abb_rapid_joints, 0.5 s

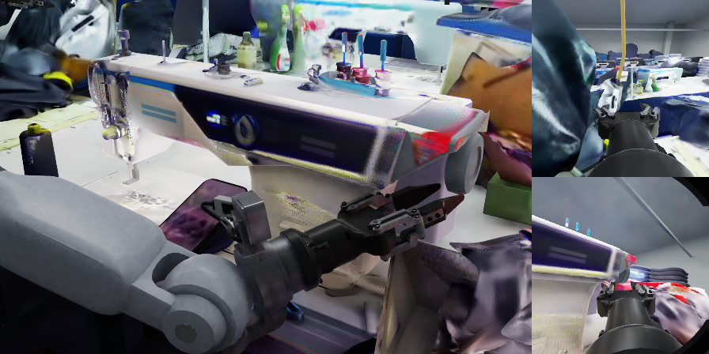R joints 113 -44 -105 32 42 37 -38, 318 -935 135, 79 -56 26, -60 -79 13, 44. L joints 38 -47 -4 -112 -59 33 -33, 655 205 226, 95 -14 -28, -15 -99 0, 90. Camera -294 -1108 419, 76 51 -40, 56 -83 0
T_ROB_R: MoveAbsJ [112.9,-44.1,-105.2,31.9,41.8,36.7,-38.1], vmax, fine, tool0;
T_ROB_R: g_MoveTo 43.9;
T_ROB_L: MoveAbsJ [38.3,-47.0,-4.3,-111.7,-58.8,32.9,-32.6], vmax, fine, tool0;
T_ROB_L: g_MoveTo 89.8;

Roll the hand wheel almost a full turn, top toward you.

T_ROB_R: MoveAbsJ [117.1,-43.4,-102.8,29.5,37.0,35.9,-39.4], vmax, fine, tool0;
T_ROB_R: g_MoveTo 45.0;
